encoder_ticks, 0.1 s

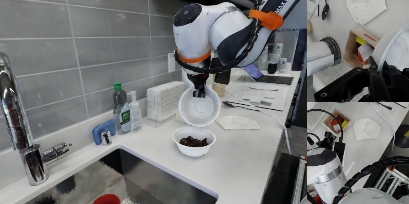R joints -5 -16 -3 -157 -67 138 28, 410 -160 185, 18 -64 -75, -22 71 -67, 7. Camera 100 450 385, 65 -69 -32, -74 -67 -5
1992,1870,2013,267,1281,3618,2366,7

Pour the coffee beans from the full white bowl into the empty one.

1992,1883,1897,288,1476,3722,2101,7
